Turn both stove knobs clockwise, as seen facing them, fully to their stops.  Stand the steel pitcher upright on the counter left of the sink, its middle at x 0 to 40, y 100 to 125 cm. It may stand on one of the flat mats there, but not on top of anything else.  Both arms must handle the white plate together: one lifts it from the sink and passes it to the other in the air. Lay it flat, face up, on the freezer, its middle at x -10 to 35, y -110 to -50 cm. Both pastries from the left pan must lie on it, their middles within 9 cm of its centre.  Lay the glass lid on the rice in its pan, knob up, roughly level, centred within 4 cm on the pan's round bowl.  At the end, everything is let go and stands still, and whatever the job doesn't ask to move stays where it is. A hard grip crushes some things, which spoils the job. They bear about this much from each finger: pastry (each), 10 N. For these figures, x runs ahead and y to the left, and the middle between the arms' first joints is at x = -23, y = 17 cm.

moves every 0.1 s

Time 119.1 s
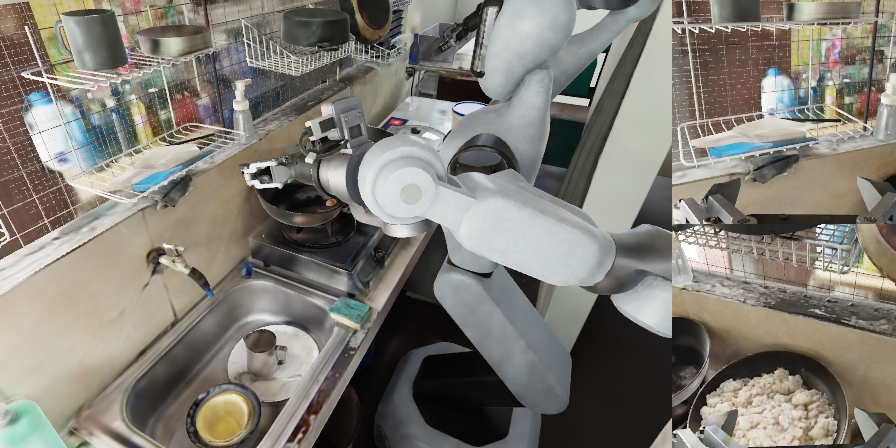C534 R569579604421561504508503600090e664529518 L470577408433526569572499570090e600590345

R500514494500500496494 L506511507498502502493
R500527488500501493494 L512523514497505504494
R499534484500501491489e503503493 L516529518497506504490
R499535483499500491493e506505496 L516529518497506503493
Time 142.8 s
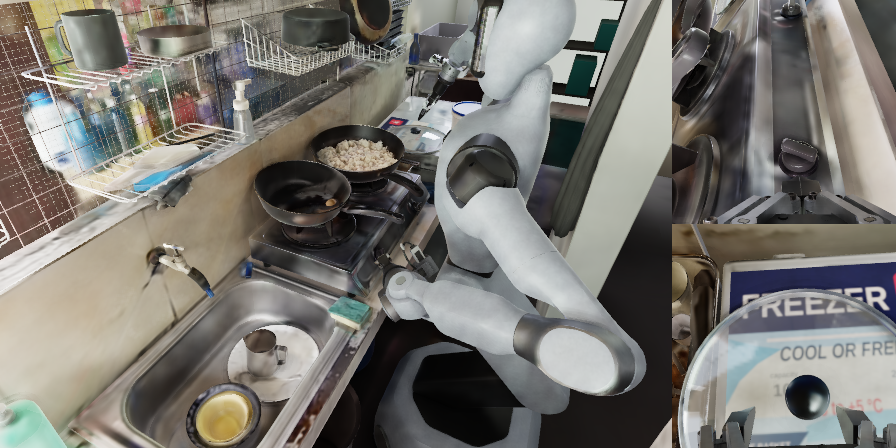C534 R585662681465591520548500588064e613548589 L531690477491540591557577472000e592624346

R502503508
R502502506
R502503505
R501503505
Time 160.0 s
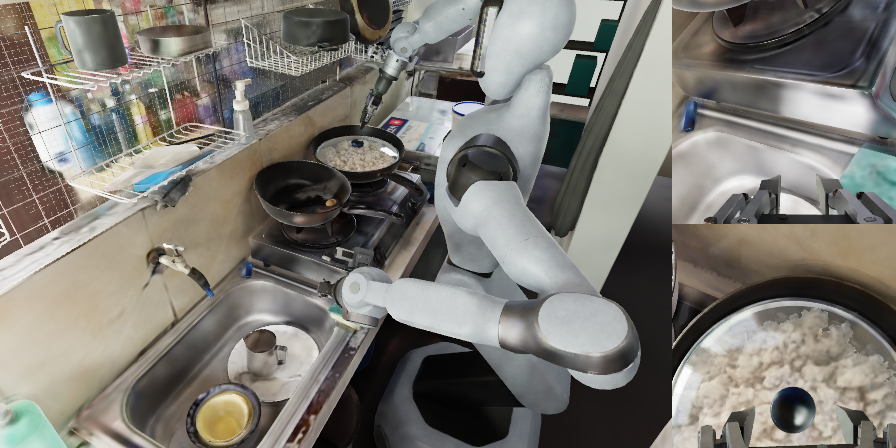C534 R517635592459591503505499600064e613517549 L493688442468565569593536510028e581608340

L470511483496488490500
L470512484496488490505
L470512484497488491505
L471515484497488491506
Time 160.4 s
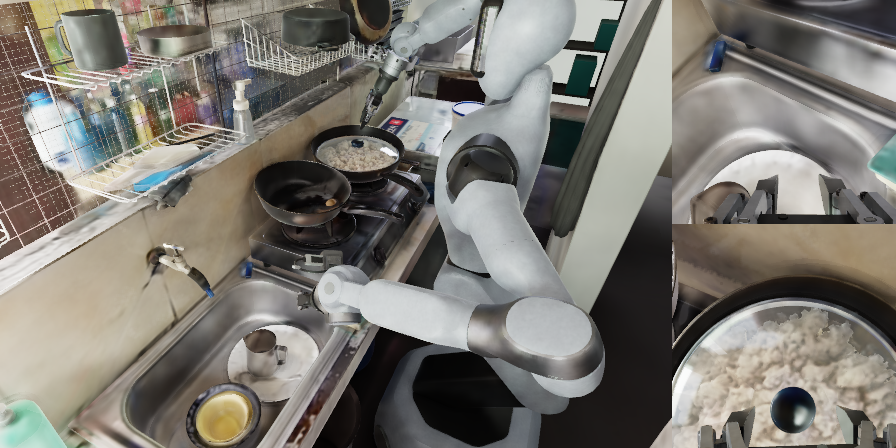C534 R517635592459591503505499600064e613517549 L482693436467573559594522525033e569610339

L472518484496488490500
L473521487496488490500
L475523488497488491500
L481525492497491493500e465489502
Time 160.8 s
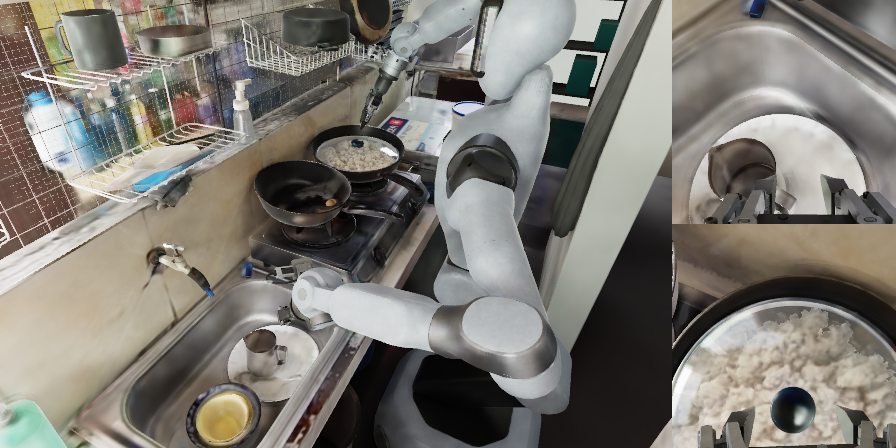C534 R517635592459591503505499600064e613517549 L472700432468580550591511540035e556610339

L487524495498493494500e467486503
L493522496498495495500
L496513496498497497500
L497510498499498498500
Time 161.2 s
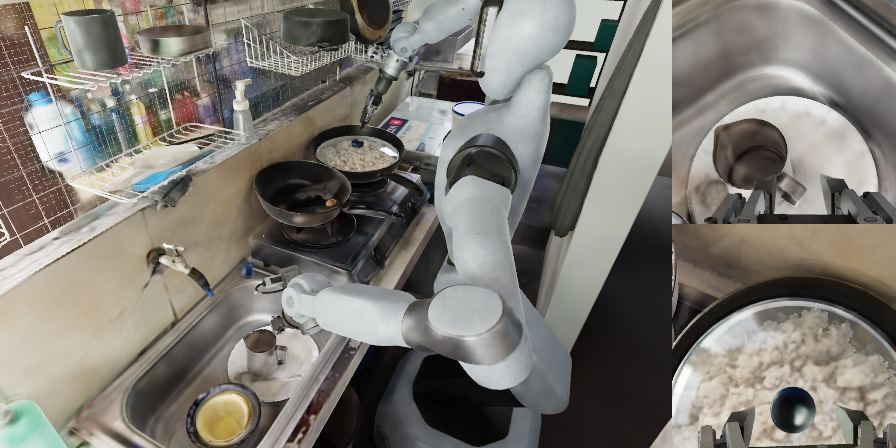C534 R517635592459591503505499600064e613517549 L469707431469583546589507546035e547606340

L496511499500498498500
L496511498499498498500
L496508498499498498500e486491503
L497507499e487491503
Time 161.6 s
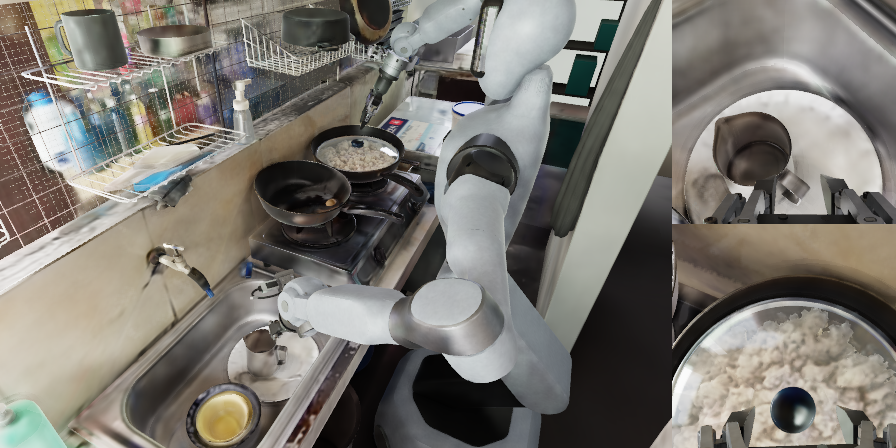C534 R517635592459591503505499600064e613517549 L468711431471584545588505548035e542604341

L497507498499499499500
L497507498499498499500
L498507498
L499506499500498499500
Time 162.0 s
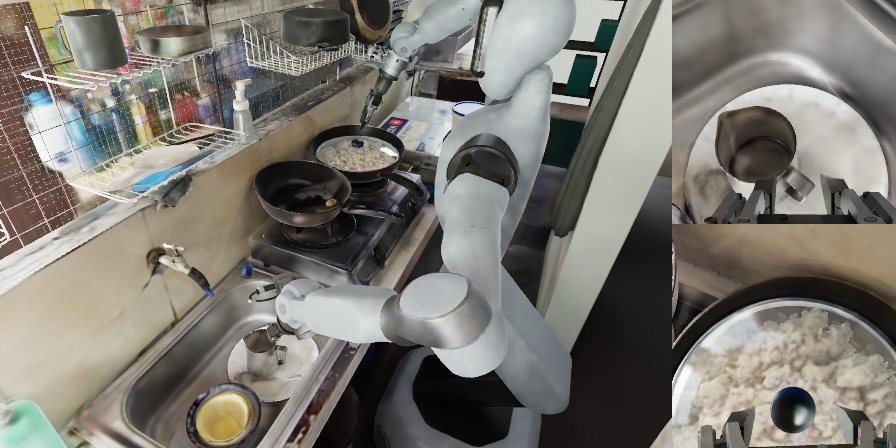C534 R517635592459591503505499600064e613517549 L467713431471585544587504550035e538603342

L499503499
hold
hold
hold
L495507508
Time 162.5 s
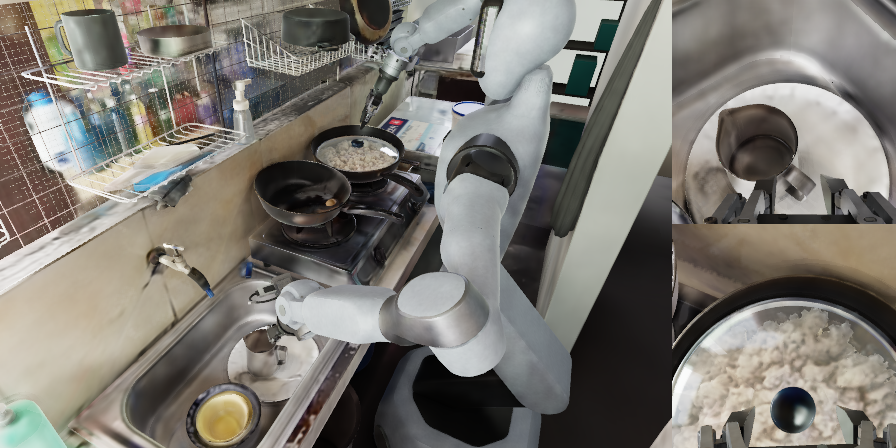C534 R517635592459591503505499600064e613517549 L466714432470585544586504551035e536602343

L491513516
L491516517
L492517514
L496513507
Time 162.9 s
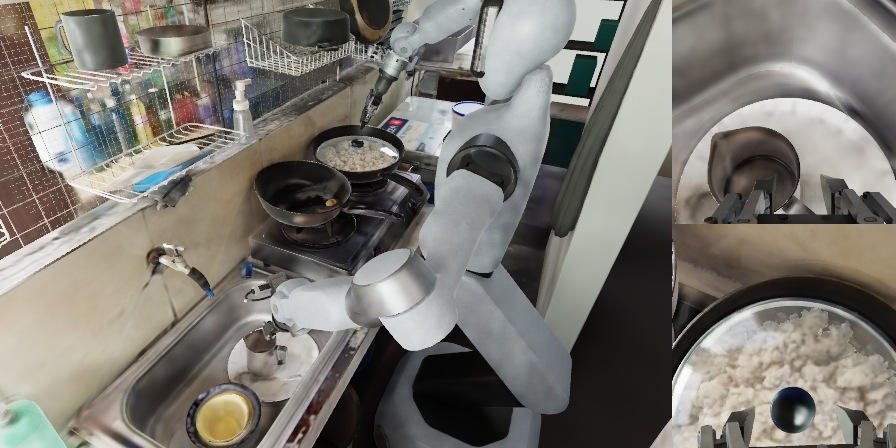C534 R517635592459591503505499600064e613517549 L462719439470585544586504551035e522598349

L498512504
L497512504
L498512504
L499508501
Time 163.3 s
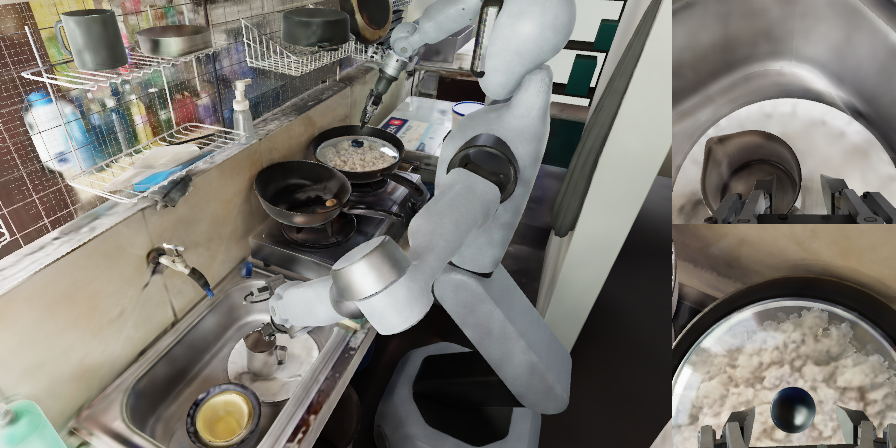C534 R517635592459591503505499600064e613518549 L461723441470585544586504551035e516596353

L500506501
L499506502
L499507502
L499507501
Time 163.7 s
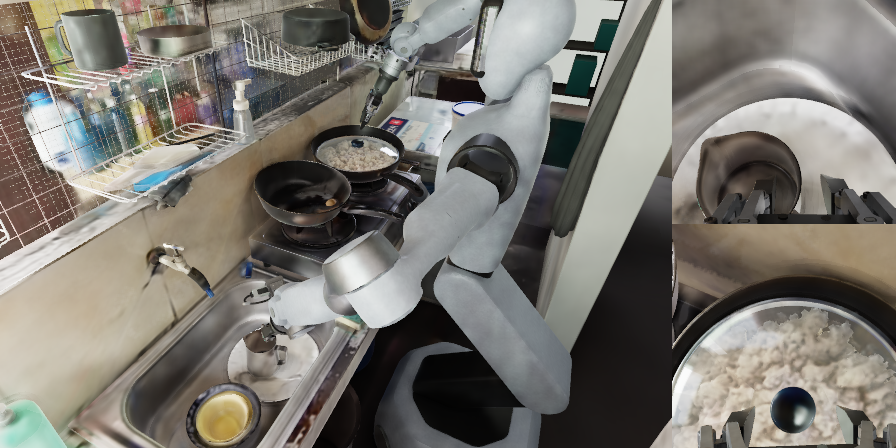C534 R517635592459591503505499600064e613518549 L460725442470585544586504551035e512596356

L499506501
L499506501
L500505501
L500503500499500500464
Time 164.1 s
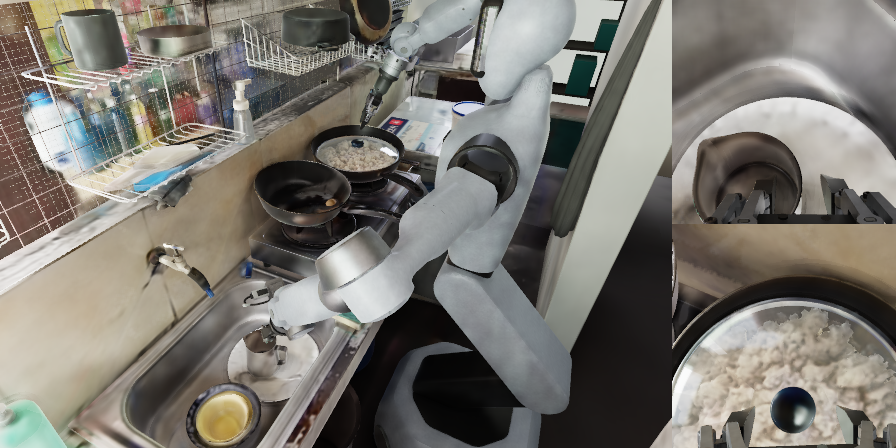C534 R517635592459591503505499600064e613518549 L460727443470585544586504550029e510595357

L500501499500500500464
L501501499500500500477
L501501499500500500495
L501501499499500500495
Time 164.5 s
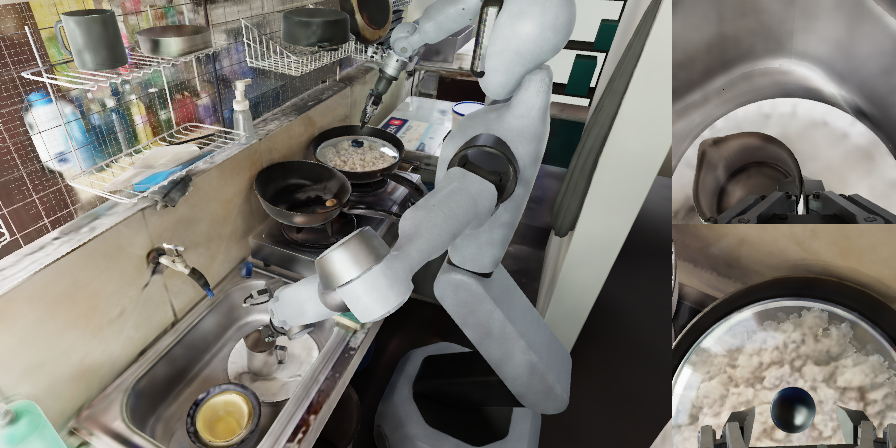C534 R517635592459591503505499600064e613518549 L460727443470585544586504550005e510595358

L501501499500500500495
hold
hold
hold
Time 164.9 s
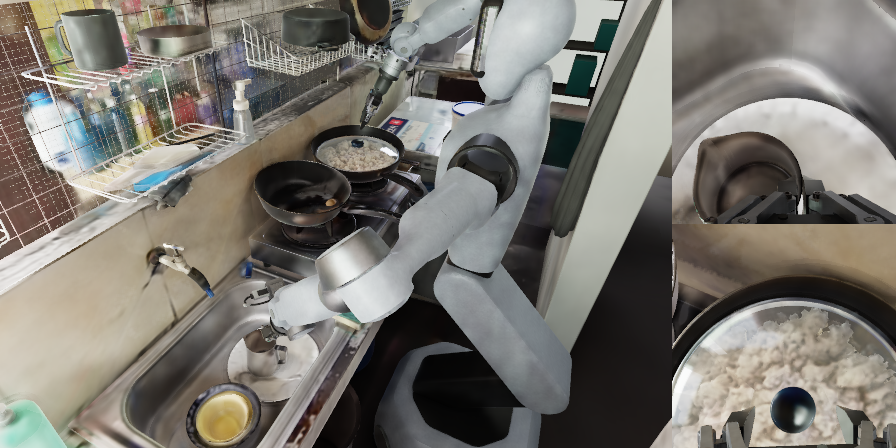C534 R517635592459591503505499600064e613518549 L460727443470585544586504550005e511596357

hold
L500490498
L500480497
L498469498
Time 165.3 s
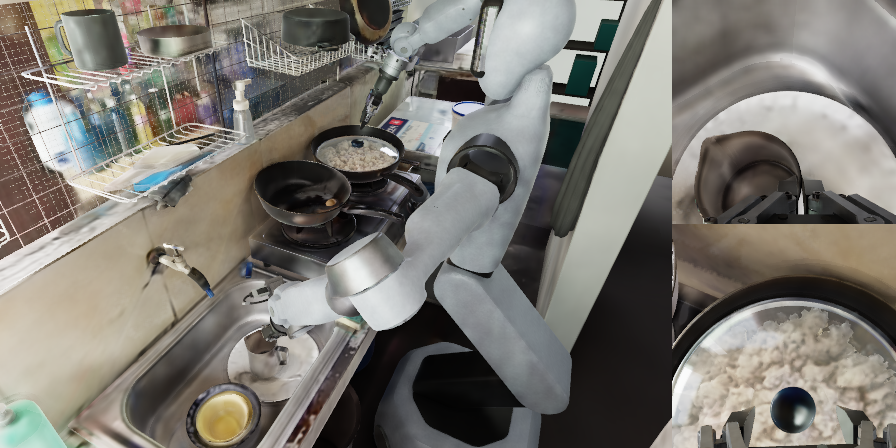C534 R517635592459591503505499600064e613518549 L461723440472586542586504550005e516596353

L496462498
L495460496
L494461496
L492463492
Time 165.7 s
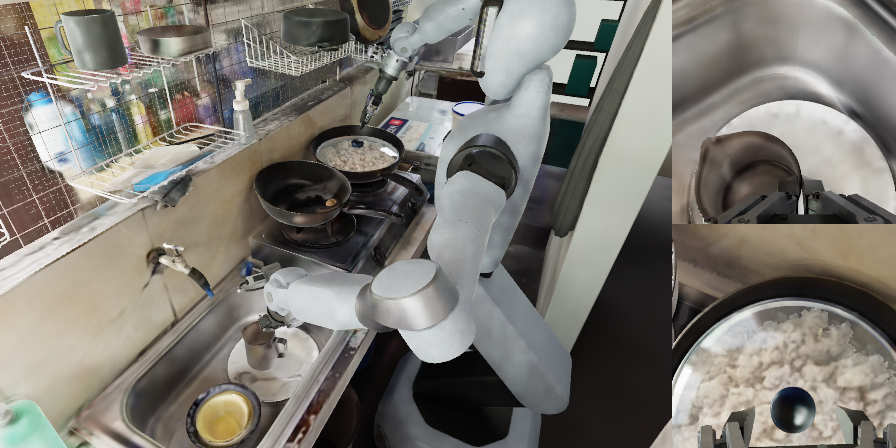C534 R517635592459591503505499600064e613518549 L461710436472586543586503550005e530601345

L490465487501499501496
L488470481501497501496
L486473478501497502496
L486479474501497502496e519500494
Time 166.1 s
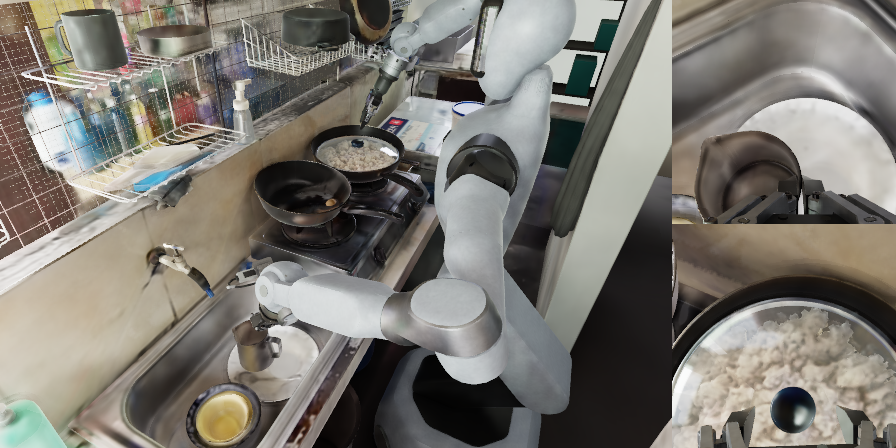C534 R517635592459591503505499600064e613518549 L458700427471586542585503553005e541606341

L484482472501496502496e516496495
L486486468500496502496
L486487468500496501496
L485487469501496501496
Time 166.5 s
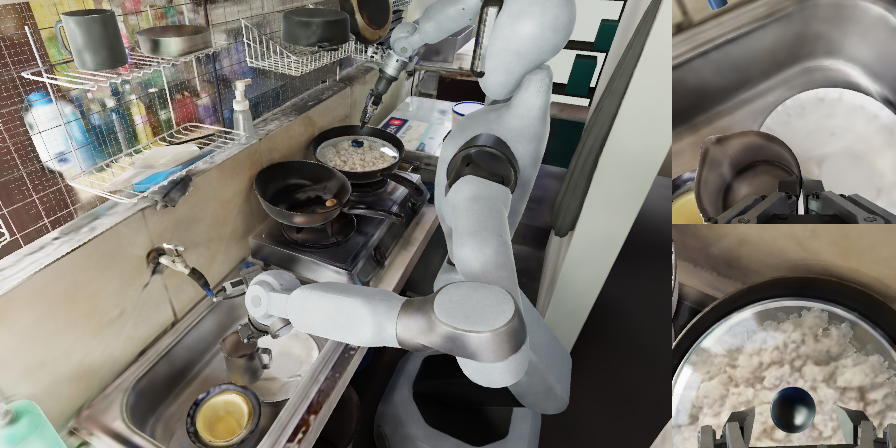C534 R517635592459591503505499600064e613518549 L454695414469586541582503557005e547605340

L484487468500496502496e508493498
L485487468500496502496e506490498
L486487469500496501496
L486488468500496501496
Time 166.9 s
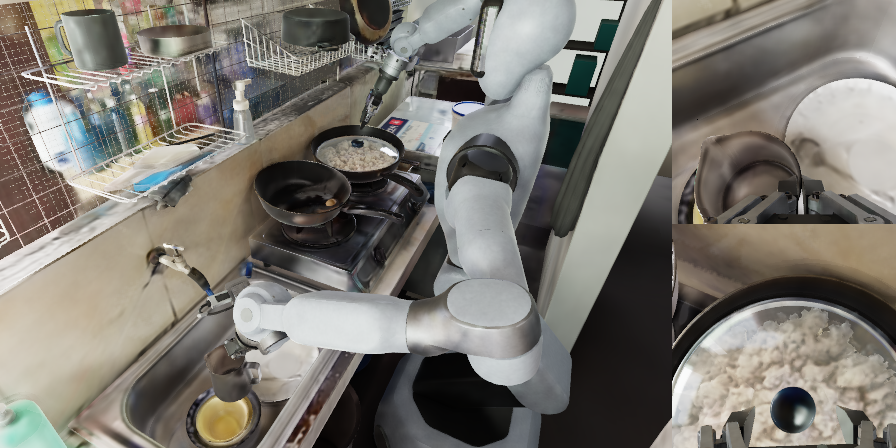C534 R517635592459591503505499600064e613518549 L449692402466586539579503561005e550603339

L485487468500496501496
L485487468501496501496
L484487468501496502496e501491500
L484488467500496502496e499489500
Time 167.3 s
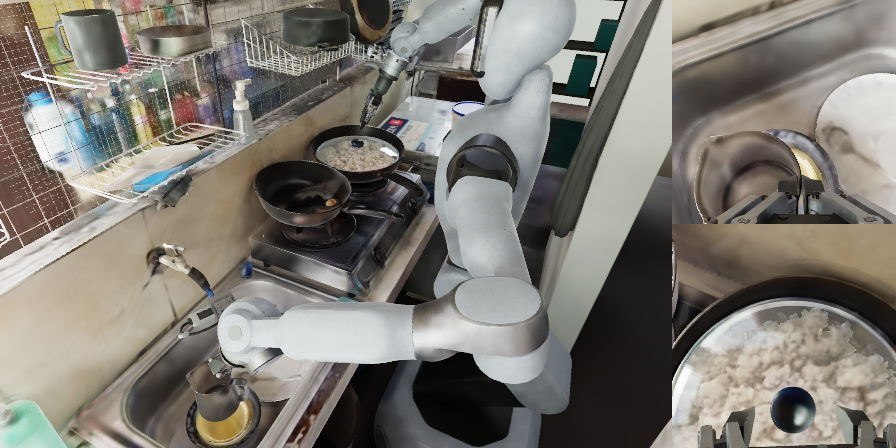C534 R517635592459591503505499600064e613518549 L445688388464585538575503566005e551601339

L485489468500496501496
L483490469500496501496
L482491468500496501496
L480491469500495501496
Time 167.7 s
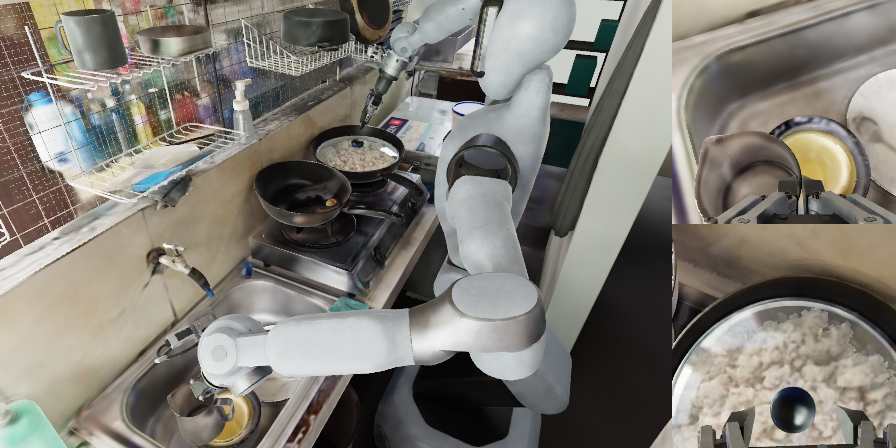C534 R517635592459591503505499600064e613518549 L439685376462586535571503570005e550600339

L480492469500495501496
L479493470500495501496
L478494470500494502496e487494503
L478495471500494502496e486495503
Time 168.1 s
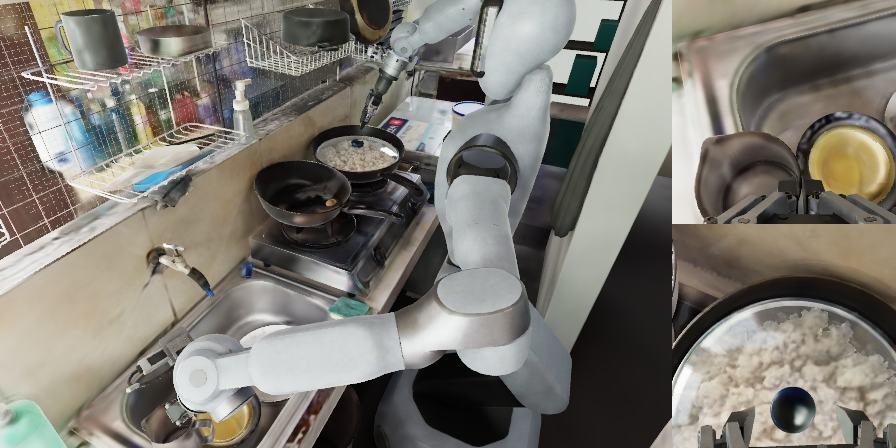C534 R517635592459591503505499600064e613518549 L432684363459585532566503575005e545599340

L479496470500495501496
L478496471500495501496
L478497470500494501496
L478497471500494501496
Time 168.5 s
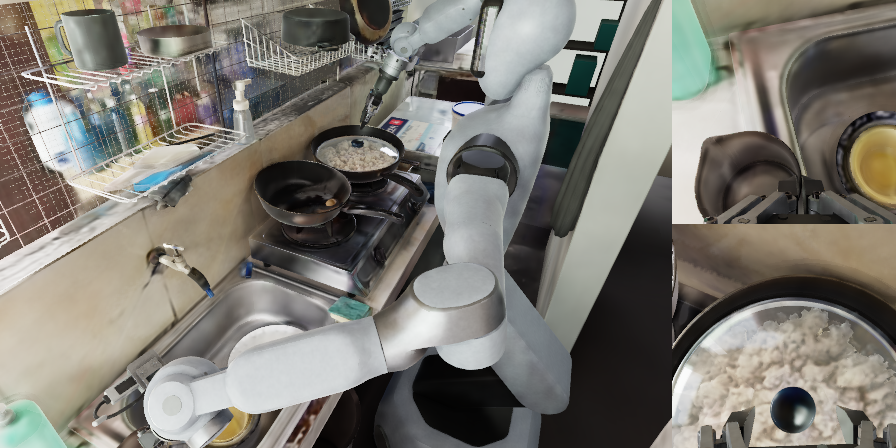C534 R517635592459591503505499600064e613518549 L424684352457585528560504580005e538598342

L478497470500494501496
L478497471500494501496
L479498470500494500496
L487498482500497500496
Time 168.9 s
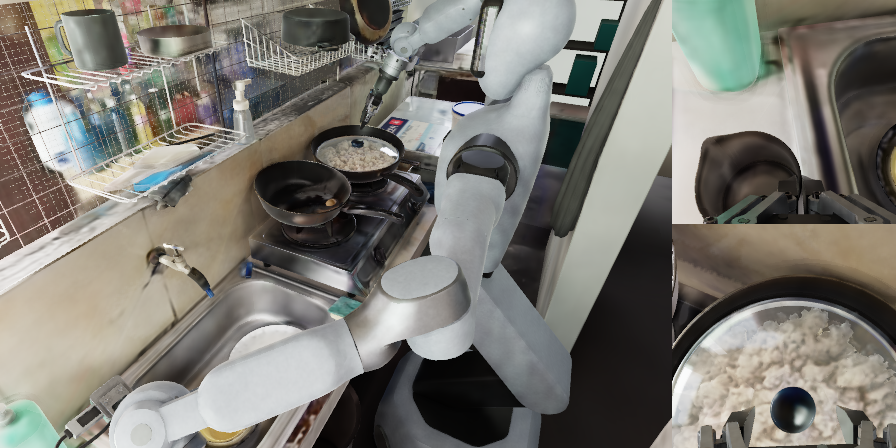C534 R517635592459591503505499600064e613518549 L416684341455586525554504584005e529598346

L488500483500497501496
L487502483500497501496
L487503482500497501496
L492501489
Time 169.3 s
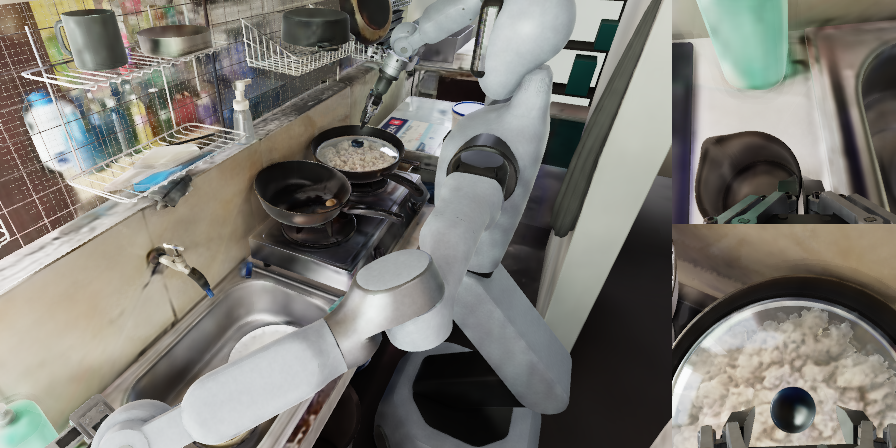C534 R517635592459591503505499600064e613518549 L412685335453585524550504586005e523598349

L495504491
L495506495
L495507495
L496505494
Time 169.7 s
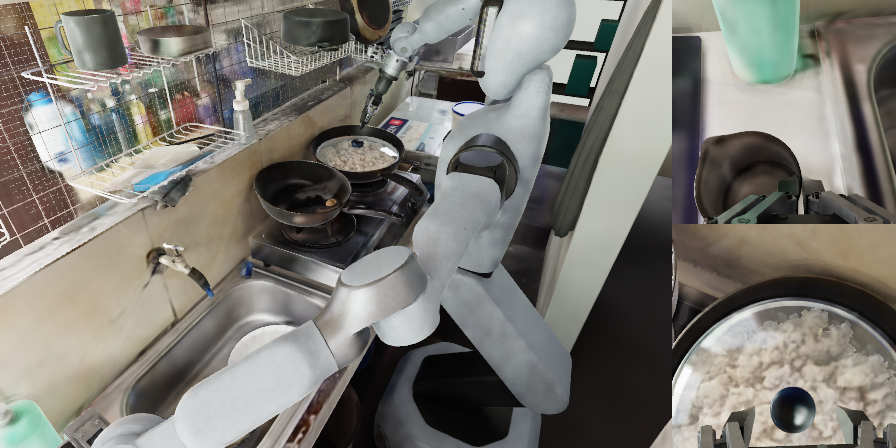C534 R517635592459591503505499600064e613518549 L411687332453585524550504586005e519599351

L497504495
L497504497
L496503497
L496503498
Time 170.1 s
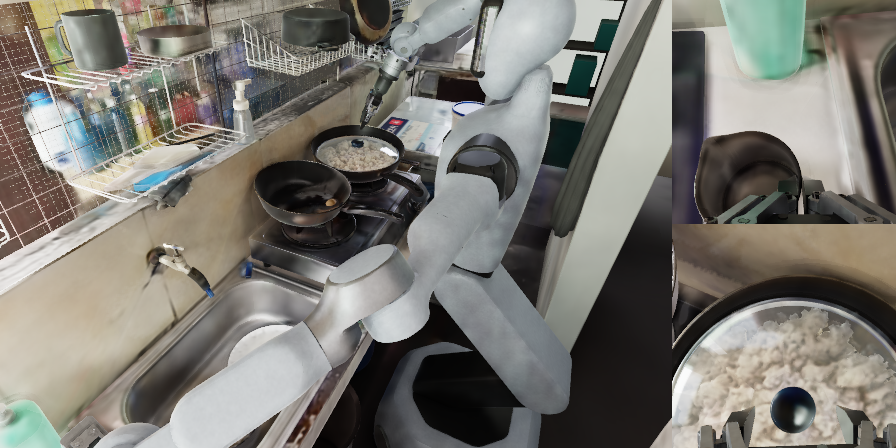C534 R517635592459591503505499600064e613518549 L410689331453585524550504586005e516600353

L497503497
L498501499e494496504
L498499500e496495503
L498498499
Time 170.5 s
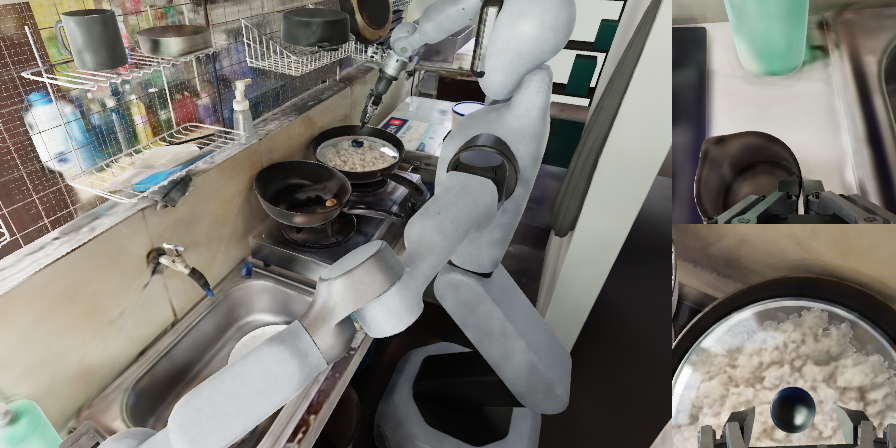C534 R517635592459591503505499600064e613518549 L410691330454585523550504587005e514599355

L497497501
L496497503
L497498503
L498499502
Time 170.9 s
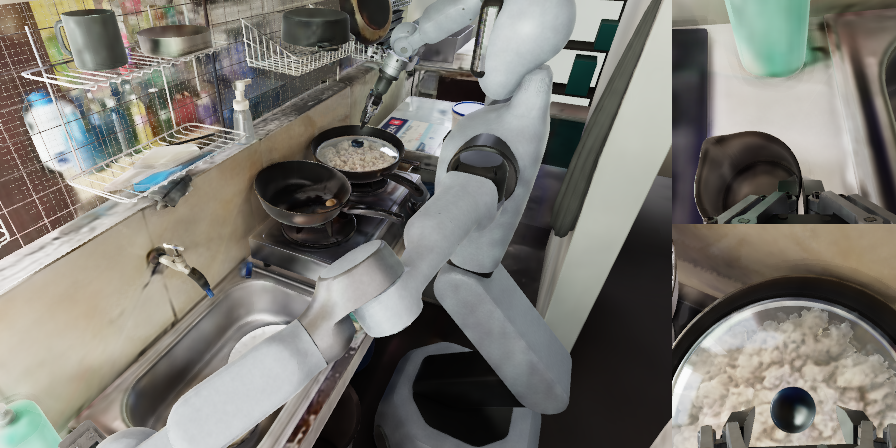C534 R517635592459591503505499600064e613518549 L410690330453585523550504586005e513599355

L498499501
hold
hold
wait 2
L500502500
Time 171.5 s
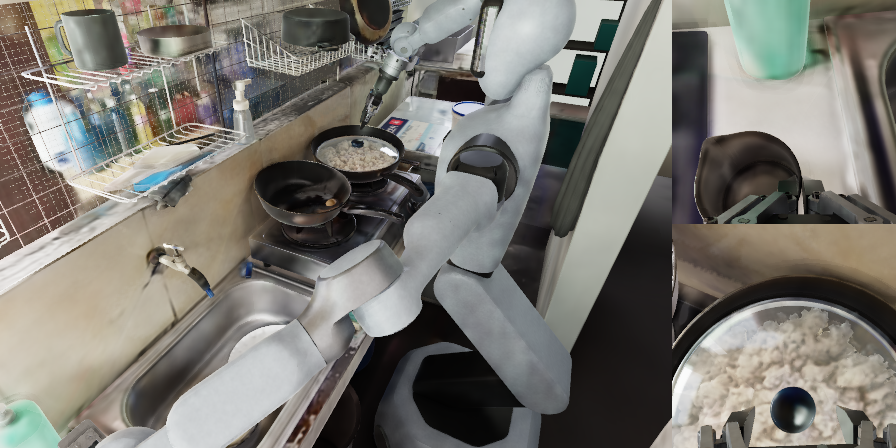C534 R517635592459591503505499600064e613518549 L409690330453585524550504586005e513599355

L500505500
L500504500
L501505499
L501506499
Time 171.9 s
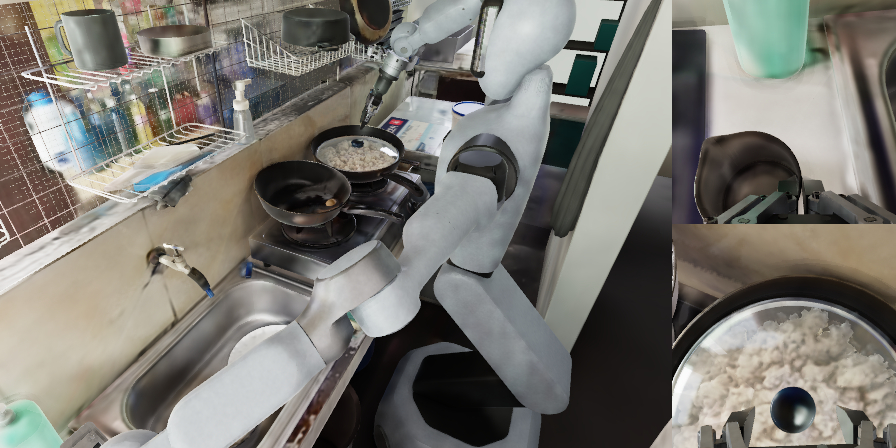C534 R517635592459591503505499600064e613518549 L409692330453585524550504586005e513600355

L501505499
L501505499
L501507499
L500500500500500500496
